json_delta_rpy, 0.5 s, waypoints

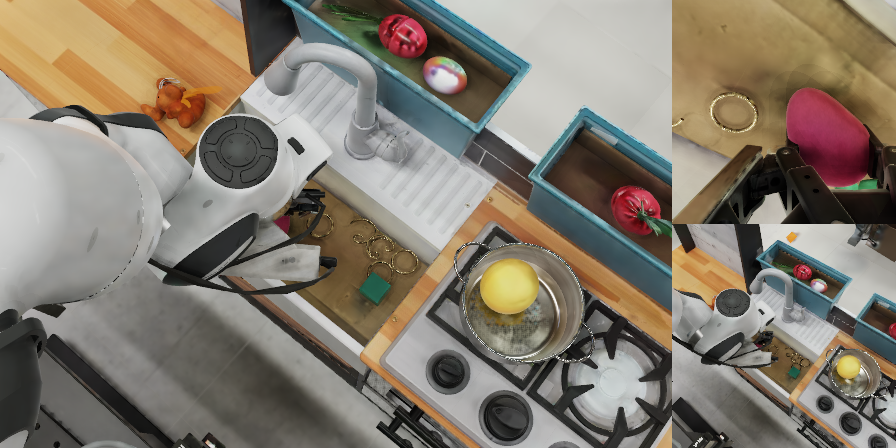R 626 59 34, 13 12 -98, -61 80 2, 47. Camera 444 -221 984, 23 20 -95, 66 -75 0

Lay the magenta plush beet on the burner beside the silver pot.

{"arm": {"position": {"x": -18.3, "y": -69.7, "z": 110.0}, "rotation": {"roll": 0.1, "pitch": -3.6, "yaw": -13.4}, "grip": 0.07}}
